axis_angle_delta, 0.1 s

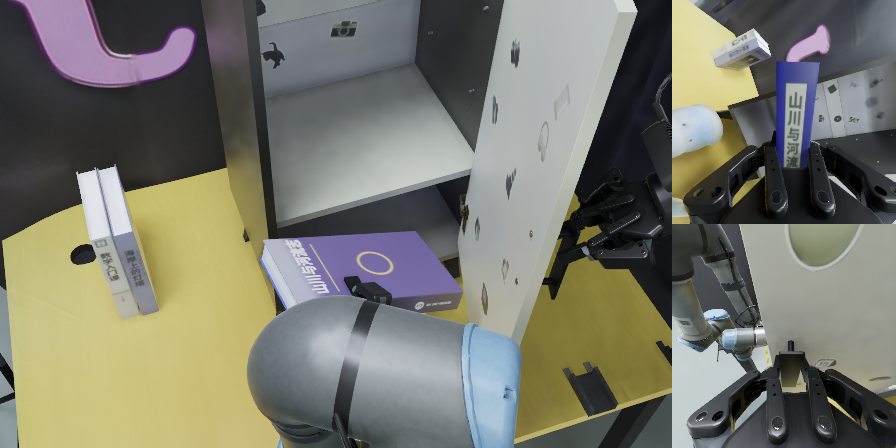R 274 -126 557, 23 79 -57, 96 -28 0, 33. L 413 97 359, 98 3 -21, 21 -27 94, 37. Camera -190 322 1307, 60 -20 -77, -32 -95 0

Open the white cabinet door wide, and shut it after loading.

right position: -0.3 -1.6 0.0; rotation: 0.04 0.10 0.99 3.3; gripper: 0.0
left position: 0.2 -1.1 0.1; rotation: -0.87 -0.40 -0.28 3.6; gripper: 0.0
